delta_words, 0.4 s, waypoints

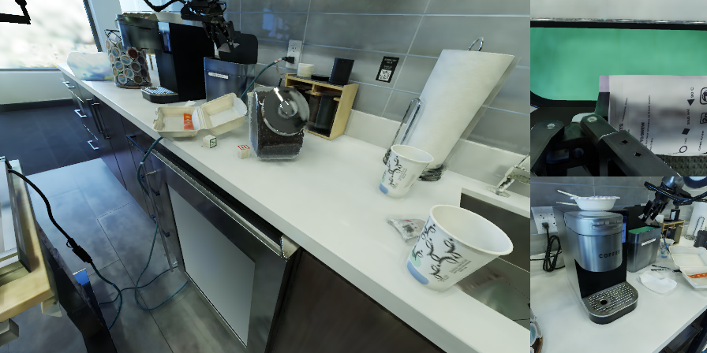R -166 35 1025, 28 85 45, -84 -1 55, 69. Camera 298, 5 55 84, 100 -9 0

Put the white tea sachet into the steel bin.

R right 1 down 50 away 20 tipnear 5 cw 2 tipleft 2 close 40
